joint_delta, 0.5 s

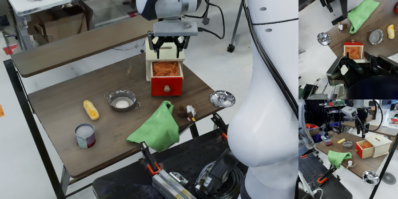R joints -2 29 -5 -111 4 142 11, 626 -72 182, 3 -1 -100, 36 93 0, 64. Camera -317 436 954, 67 -31 -68, -42 -91 0

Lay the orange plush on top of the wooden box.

R490611501593506524514501
